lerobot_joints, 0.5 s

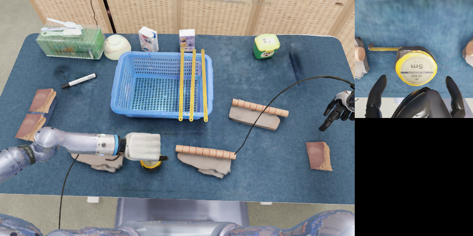R joints 51 -41 16 -95 68 38 -99, 365 -450 122, -6 57 -82, 73 -53 -42, 90, tips -37 79 129, -49 152 135, -46 76 90, -56 72 72, -63 75 50. L joints -21 -89 -50 -92 42 -39 118, 276 107 60, -20 1 -98, -3 -100 -1, 89, tips 30 77 130, 44 152 136, 39 78 83, 46 78 64, 56 80 46. Camera 18 2 826, 46 1 -89, 0 -100 -2
{"right_j1.pos": 51.3, "right_j2.pos": -41.2, "right_j3.pos": 15.9, "right_j4.pos": -95.1, "right_j5.pos": 68.4, "right_j6.pos": 38.4, "right_j7.pos": -99.3, "right_grip.pos": 93, "right_thumb_x.pos": -37.3, "right_thumb_y.pos": 79.0, "right_thumb_z.pos": 129.4, "right_index_x.pos": -48.8, "right_index_y.pos": 152.4, "right_index_z.pos": 134.9, "right_middle_x.pos": -45.8, "right_middle_y.pos": 75.7, "right_middle_z.pos": 89.8, "right_ring_x.pos": -56.0, "right_ring_y.pos": 72.3, "right_ring_z.pos": 72.1, "right_little_x.pos": -63.4, "right_little_y.pos": 74.6, "right_little_z.pos": 50.5, "left_j1.pos": -21.4, "left_j2.pos": -88.9, "left_j3.pos": -49.7, "left_j4.pos": -91.7, "left_j5.pos": 41.8, "left_j6.pos": -38.7, "left_j7.pos": 117.7, "left_grip.pos": 93, "left_thumb_x.pos": 29.7, "left_thumb_y.pos": 77.1, "left_thumb_z.pos": 130.3, "left_index_x.pos": 44.3, "left_index_y.pos": 152.0, "left_index_z.pos": 136.2, "left_middle_x.pos": 38.6, "left_middle_y.pos": 78.4, "left_middle_z.pos": 82.6, "left_ring_x.pos": 46.3, "left_ring_y.pos": 78.4, "left_ring_z.pos": 63.6, "left_little_x.pos": 56.3, "left_little_y.pos": 80.3, "left_little_z.pos": 46.3}

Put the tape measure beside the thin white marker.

{"right_j1.pos": 51.3, "right_j2.pos": -41.2, "right_j3.pos": 15.9, "right_j4.pos": -95.1, "right_j5.pos": 68.4, "right_j6.pos": 38.4, "right_j7.pos": -99.3, "right_grip.pos": 99, "right_thumb_x.pos": -37.3, "right_thumb_y.pos": 79.2, "right_thumb_z.pos": 129.2, "right_index_x.pos": -48.9, "right_index_y.pos": 151.9, "right_index_z.pos": 135.0, "right_middle_x.pos": -45.8, "right_middle_y.pos": 75.7, "right_middle_z.pos": 89.8, "right_ring_x.pos": -56.0, "right_ring_y.pos": 72.3, "right_ring_z.pos": 72.1, "right_little_x.pos": -63.3, "right_little_y.pos": 74.6, "right_little_z.pos": 50.5, "left_j1.pos": -20.4, "left_j2.pos": -94.6, "left_j3.pos": -49.3, "left_j4.pos": -84.4, "left_j5.pos": 42.3, "left_j6.pos": -42.1, "left_j7.pos": 123.3, "left_grip.pos": 100, "left_thumb_x.pos": 29.5, "left_thumb_y.pos": 77.6, "left_thumb_z.pos": 129.9, "left_index_x.pos": 44.4, "left_index_y.pos": 151.3, "left_index_z.pos": 136.3, "left_middle_x.pos": 38.6, "left_middle_y.pos": 78.4, "left_middle_z.pos": 82.5, "left_ring_x.pos": 46.3, "left_ring_y.pos": 78.4, "left_ring_z.pos": 63.6, "left_little_x.pos": 56.3, "left_little_y.pos": 80.3, "left_little_z.pos": 46.3}
